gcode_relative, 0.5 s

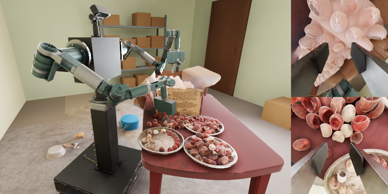R 469 28 62, 8 11 -99, 90 -44 2, 39. L 450 374 327, 0 0 -100, -58 -82 0, 40. Camera 672 -925 578, -32 88 -34, 94 34 0

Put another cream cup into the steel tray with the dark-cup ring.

T1 G91 G1 X-0.2 Y1.5 Z-13.6 A0.0 B0.0 C0.0 S38.0
T2 G91 G1 X0.0 Y0.0 Z0.0 A0.0 B0.0 C0.0 S40.1
